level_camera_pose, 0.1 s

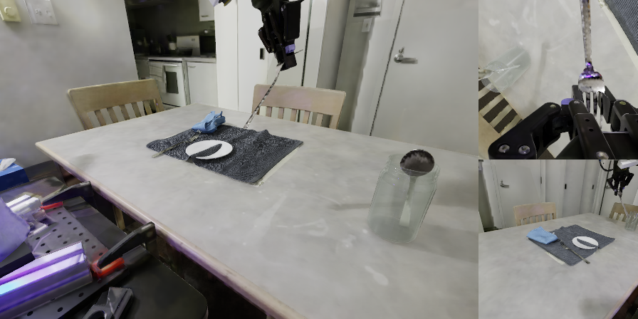R 95 33 513, 28 94 -20, -29 29 91, 23. Camera 299, 0 44 90, 100 1 0
R524508378528594480471529591023

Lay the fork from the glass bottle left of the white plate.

R516509386523594476468531589000
